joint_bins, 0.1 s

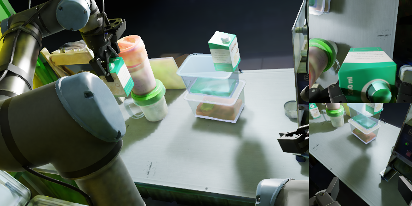R joints -83 -55 -136 -33 118 -25, 378 -168 357, 57 54 -62, 68 -73 0, 88. L joints -58 -101 -75 -95 90 115, 550 398 363, 0 0 -100, -99 -11 0, 64. Camera -100 -229 866, 62 50 -60, 39 -86 -32

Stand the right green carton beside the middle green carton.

128 128 128 128 128 128 254 122 121 137 127 128 126 71
